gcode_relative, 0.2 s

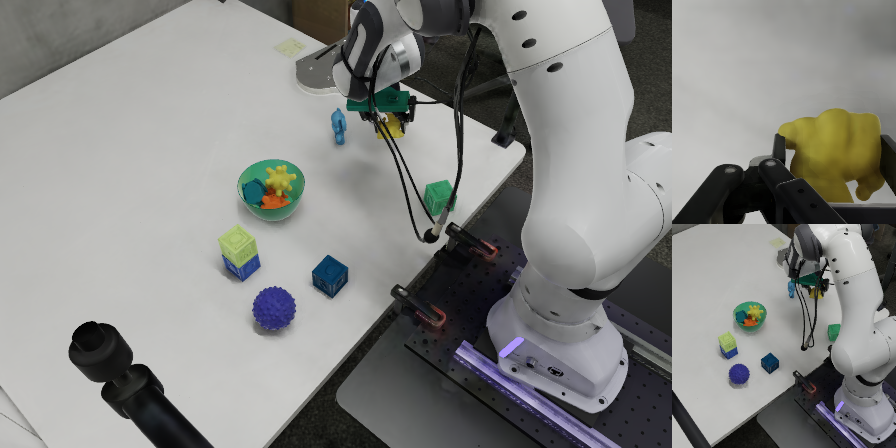R 514 -316 80, -15 -14 -98, 89 40 -20, 62. Camera 2 508 955, 39 -47 -79, -77 -64 0

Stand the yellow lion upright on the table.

G91 G1 X5.0 Y-31.8 Z-1.2 A-9.6 B-7.0 C-3.1 S22.6
